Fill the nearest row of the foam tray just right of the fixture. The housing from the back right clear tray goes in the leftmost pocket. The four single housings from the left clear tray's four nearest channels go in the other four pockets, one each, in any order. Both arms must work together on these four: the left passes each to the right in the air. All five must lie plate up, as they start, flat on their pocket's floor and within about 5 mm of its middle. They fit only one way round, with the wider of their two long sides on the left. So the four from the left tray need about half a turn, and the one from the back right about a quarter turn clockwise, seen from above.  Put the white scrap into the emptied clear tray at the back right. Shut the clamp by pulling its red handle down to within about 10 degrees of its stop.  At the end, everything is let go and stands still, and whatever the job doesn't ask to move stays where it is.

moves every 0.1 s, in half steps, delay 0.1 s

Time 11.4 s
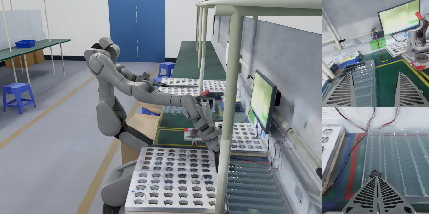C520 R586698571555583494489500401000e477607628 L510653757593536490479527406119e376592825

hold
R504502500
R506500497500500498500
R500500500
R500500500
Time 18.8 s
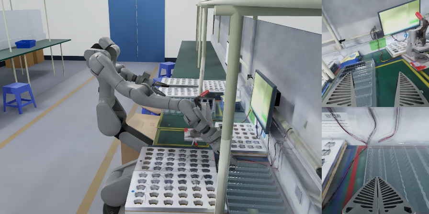C520 R595695570567574492489500401000e475612628 L510653757593536490479527406119e376592825

R506502501
R500504500
hold
hold
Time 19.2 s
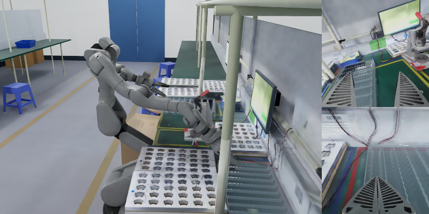C520 R596696570569572492489500401000e474614629 L510653757593536490479527406119e376592825

hold
R502506500
R504510500
R504508500
R504504498
R498502498500498500500
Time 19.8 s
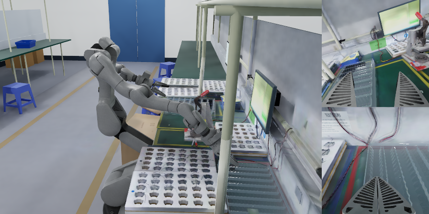C520 R596698570569572492489500401000e474613628 L510653757593536490479527406119e376592825

R496500498
R494500501500494500500
R489504505500490502500
R488502503500488500500
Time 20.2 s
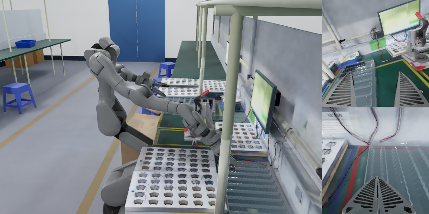C520 R596698571569572495492501400000e474613627 L510653757593536490479527406119e376592825

R490504501498486500500
R490504501498486502500
R488504501498486502500
R486502502498488502500e496496486
